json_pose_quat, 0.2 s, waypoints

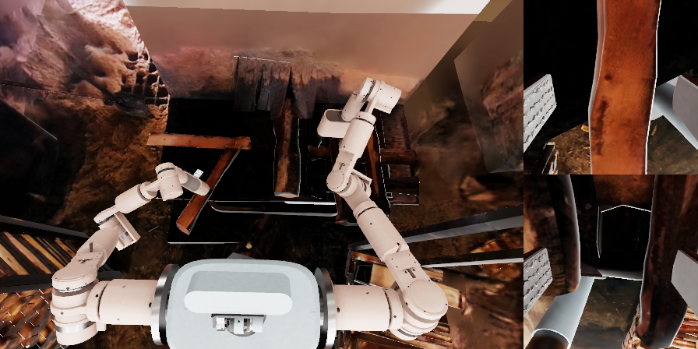R 550 -292 235, -9 9 -99, 0 -100 -9, 82. L 405 233 75, 10 -15 -98, -47 -88 8, 82. Camera 76 -30 1238, 32 0 -95, 2 -100 1
{"right": {"position": [0.550, -0.292, 0.235], "rotation": [0.044, -0.998, -0.002, 0.046], "gripper": 0.082}, "left": {"position": [0.405, 0.233, 0.075], "rotation": [0.059, 0.966, -0.242, 0.066], "gripper": 0.082}}

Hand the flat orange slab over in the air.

{"right": {"position": [0.549, -0.294, 0.233], "rotation": [0.045, -0.998, 0.002, 0.049]}, "left": {"position": [0.403, 0.226, 0.066], "rotation": [0.059, 0.966, -0.243, 0.067]}}
